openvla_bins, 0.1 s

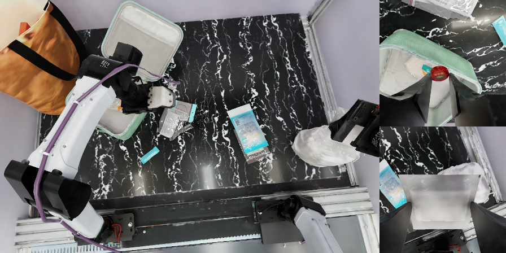R 401 9 506, 21 -45 87, 95 30 -7, 85. L -161 -62 668, 26 22 94, -1 97 -23, 26. Camera 768, 0 -23 -97

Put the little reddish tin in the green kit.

128 128 128 128 128 128 231 118 123 129 128 128 127 0
